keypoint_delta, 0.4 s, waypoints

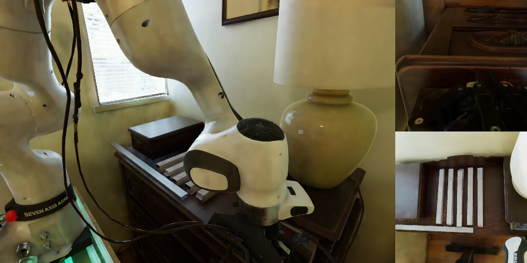R 141 435 325, 14 98 13, -72 1 70, 12. Camera 463, -1 35 94, 100 1 0

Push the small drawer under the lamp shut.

R538504538504498510511498505
